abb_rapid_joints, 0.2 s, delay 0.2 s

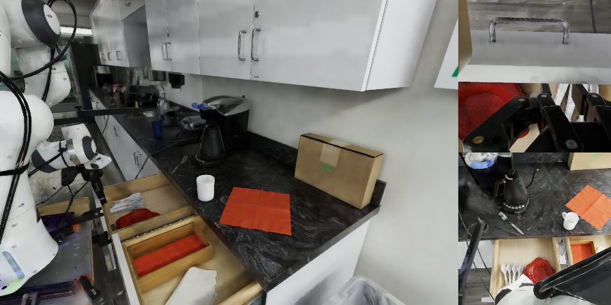R joints 82 39 -13 -142 -12 183 80, 177 401 -52, 13 0 -99, -5 100 -1, 30. Camera 194 -592 511, 50 78 -37, 85 -53 2
MoveAbsJ [81.5,39.1,-13.3,-141.8,-12.0,182.9,80.3], vmax, fine, tool0;
g_MoveTo 29.9;

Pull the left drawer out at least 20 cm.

MoveAbsJ [84.6,39.1,-14.3,-142.8,-10.8,184.3,82.2], vmax, fine, tool0;
g_MoveTo 30.0;
